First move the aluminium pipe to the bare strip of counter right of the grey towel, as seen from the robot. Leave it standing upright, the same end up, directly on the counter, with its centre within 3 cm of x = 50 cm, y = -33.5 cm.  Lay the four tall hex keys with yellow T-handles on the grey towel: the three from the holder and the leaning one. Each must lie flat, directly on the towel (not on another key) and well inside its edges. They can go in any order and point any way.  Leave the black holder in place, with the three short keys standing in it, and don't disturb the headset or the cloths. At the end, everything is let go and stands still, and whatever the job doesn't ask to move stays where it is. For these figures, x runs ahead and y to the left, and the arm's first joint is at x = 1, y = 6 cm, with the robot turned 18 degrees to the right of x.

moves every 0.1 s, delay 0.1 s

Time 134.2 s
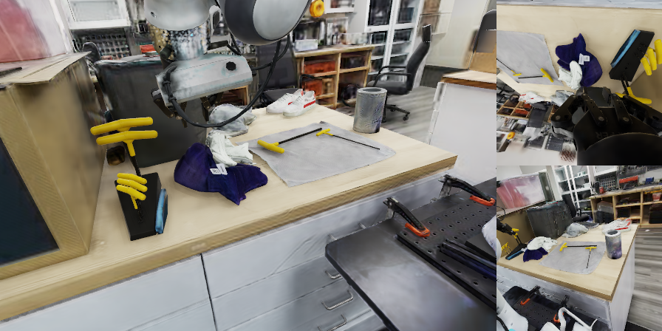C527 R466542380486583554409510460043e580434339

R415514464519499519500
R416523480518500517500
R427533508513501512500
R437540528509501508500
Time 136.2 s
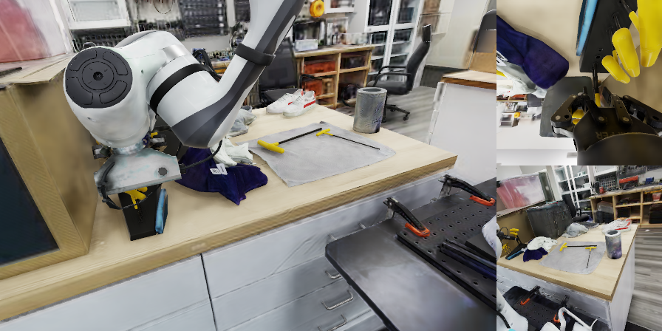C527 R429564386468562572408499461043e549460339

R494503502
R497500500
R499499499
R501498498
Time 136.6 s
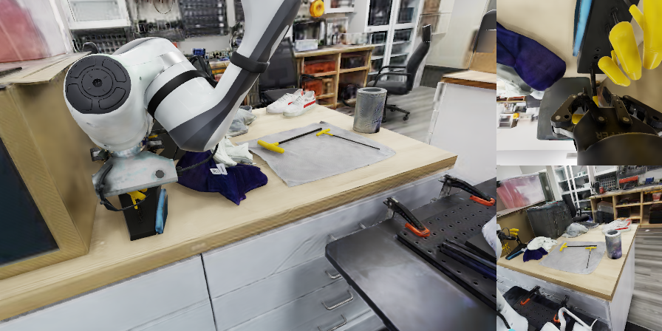C527 R427566387467561572408498460043e548463340

R502498498
R503499498
R503499499
R503499500
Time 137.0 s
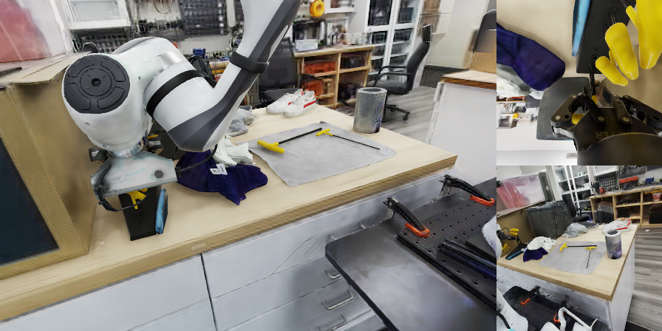C527 R426566387467561572409498460043e548463340

R503499500
R503499500
R503499500
R503499500
R503498500500500499460
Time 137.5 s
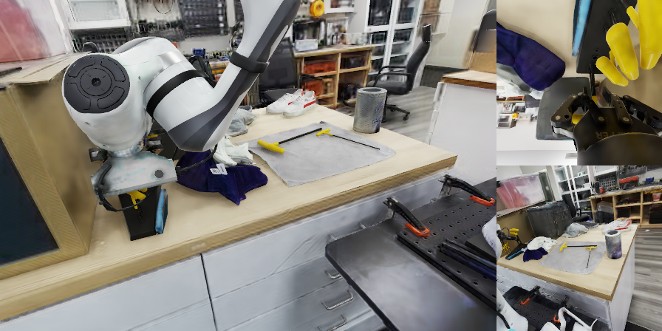C527 R426566387467562572409498459043e548463340

R503498500500500499460
R503498500500500499460
R503498500500500500470
R503499499500501500481
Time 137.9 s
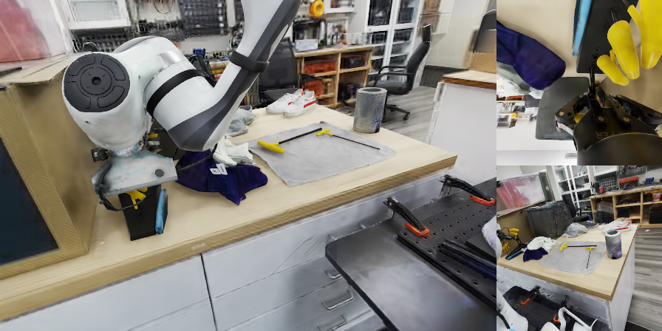C527 R427566387467562571409498459016e548463340

R502499499500501500488
R502497499500498500488
R502495499500496500488
R502490499500492500490
R501485500500489500490
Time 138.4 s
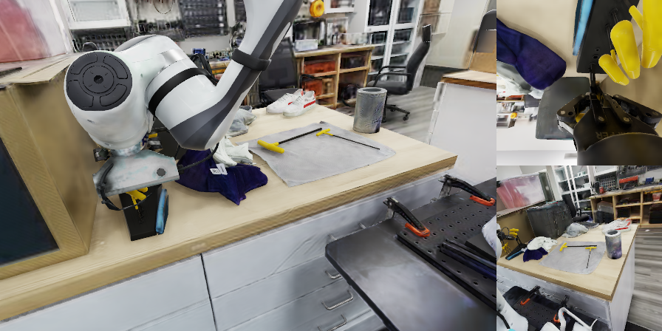C527 R427565387466562571409499458012e549462340

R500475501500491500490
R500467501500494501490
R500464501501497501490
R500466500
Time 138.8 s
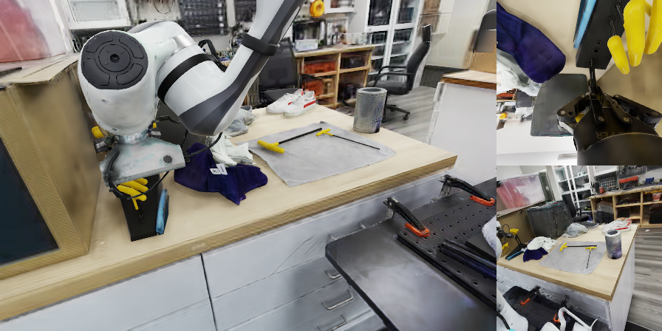C527 R427559387461562568413499451010e552457341

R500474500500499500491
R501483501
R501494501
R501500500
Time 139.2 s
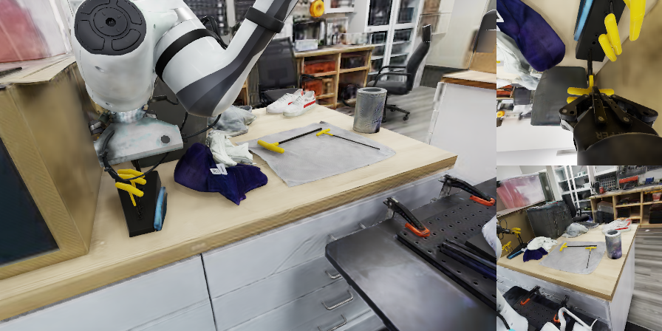C527 R427550387459561568414499450000e555453340

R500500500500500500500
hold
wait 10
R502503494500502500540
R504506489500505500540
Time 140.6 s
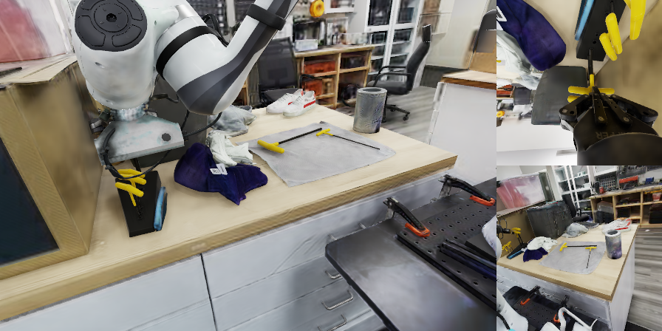C527 R428550387459561568414499450001e556453340

R508511481499508500540
R511515476499511501531
R510515478499510501521
R508513483499509501511
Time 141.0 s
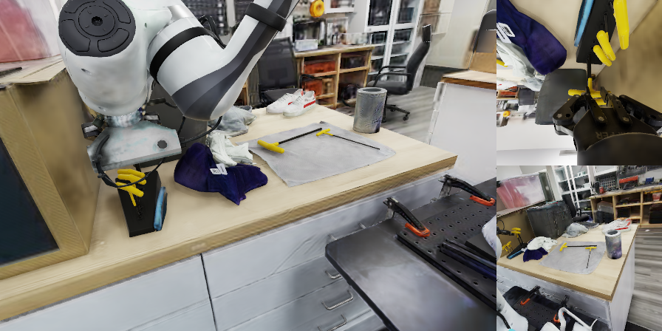C527 R429552381463561570411499454037e555453338

R505510492499506501500
R503507499499505501500
R503506502499504501500
R502506502500504501500
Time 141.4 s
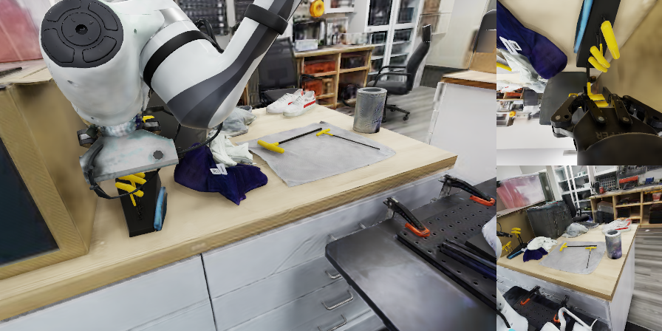C527 R430553378465561571410499457043e555453336

R502506502500504501500
R502506501500503501500
R501505500
R500503499
hold
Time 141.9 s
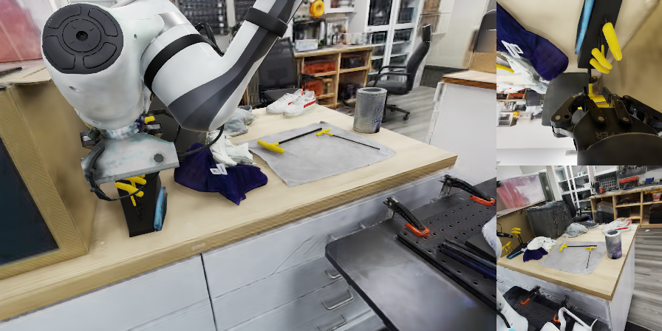C527 R431554379466561571409498459043e554453336

hold
R498499500
R498499500
R498499501
R498499501
R498499501
hold
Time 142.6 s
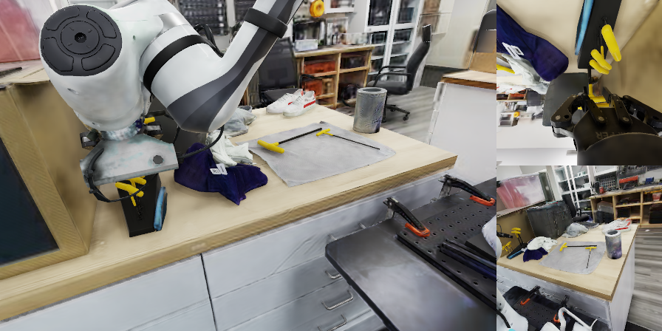C527 R431555378467561572409498460043e554454336

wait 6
R497505506
R495510512
R491518521
R487523527
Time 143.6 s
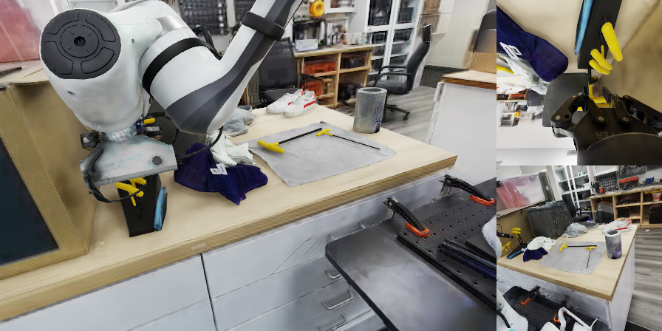C527 R431556380467561572408498460043e553455337

R483525529
R480526528
R482520522499497500500
R484515516499496500500
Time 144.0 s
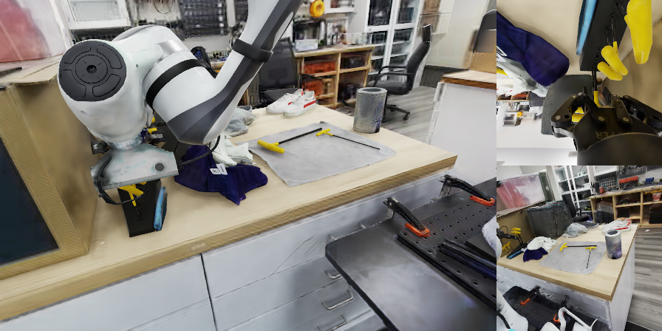C527 R429563388469561573407498463043e549461339

R487508508500496500500
R489503503500496500500
R491500500500496500500
R493499499500496499500
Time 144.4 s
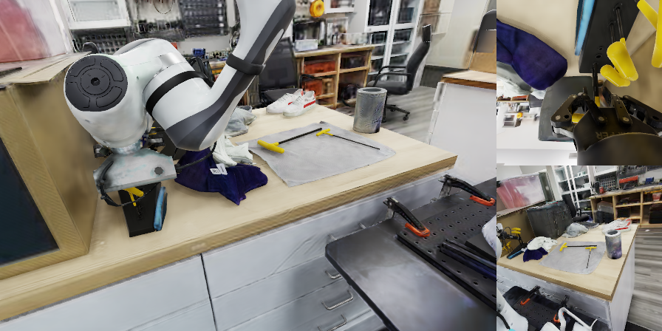C527 R426566392469561573407498463043e547465341

R495499499500496499500
R496500499500496499500
R497500499499497500500
R498500500
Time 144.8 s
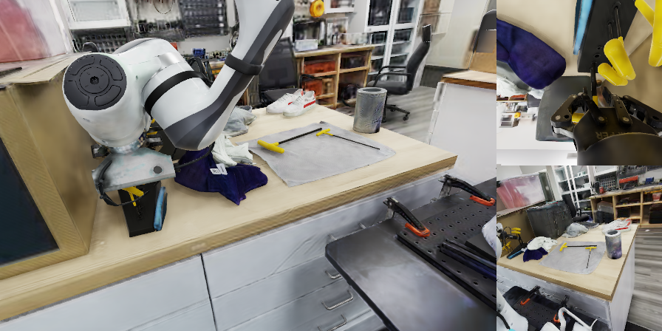C527 R425566391469561572408498461043e547465341

hold
hold
hold
hold
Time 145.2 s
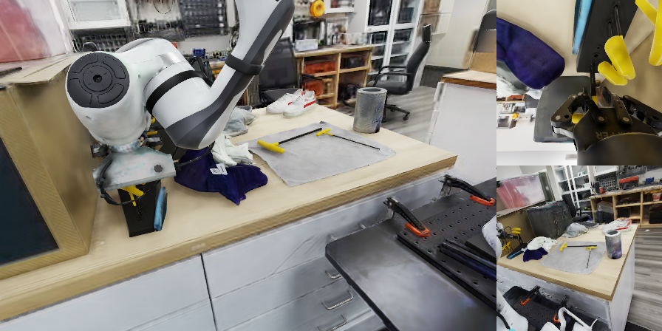C527 R425566391467562571409498460043e547465341

hold
R501500500500500500460
R501499500500500500460
R501499500500500500460
R501499500500500500470
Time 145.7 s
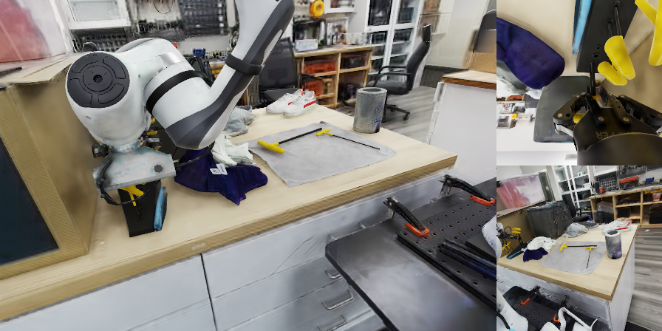C527 R425566391467562571409498459025e547465341

R501499500500500500481
R501499500500500500489
R502499498501500500489
R503499495502500501489
R505499492503500501490
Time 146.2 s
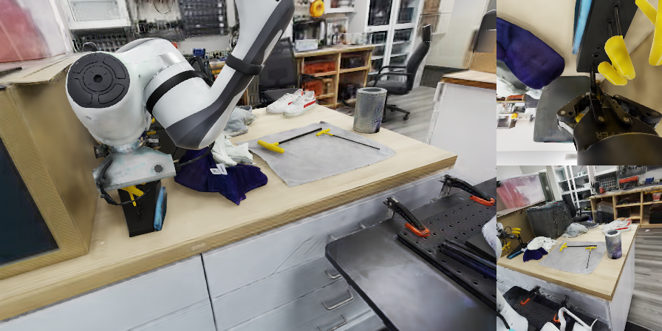C527 R425566391467562571409498459011e547465341

R507499489504501502490
R508499488503502502490
R509499487503503503490
R509499488502503502490
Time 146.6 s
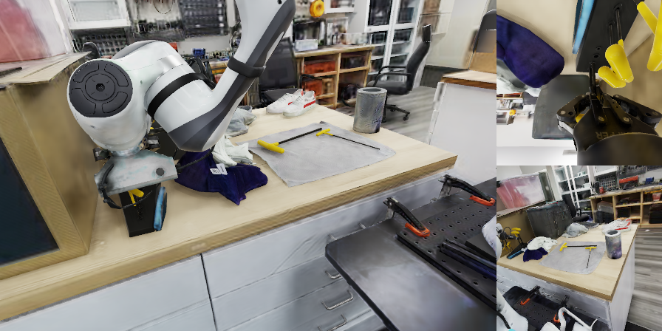C527 R425566390466559573410500457011e547465340

R509499490501503502490
R509499492500503501490
R509499494500503501490
R509499494500503501490
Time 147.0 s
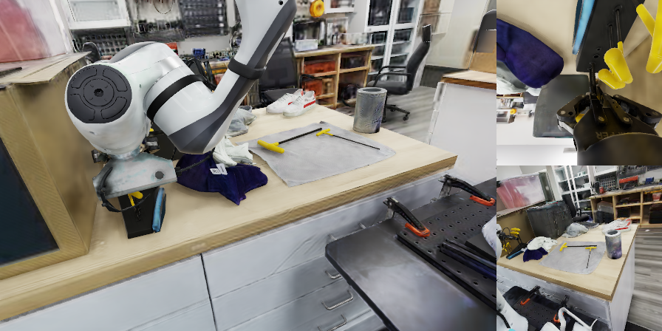C527 R425566389465558573410500457011e547465339

R509499494500503501490
R508499495
R507499496
R505499499
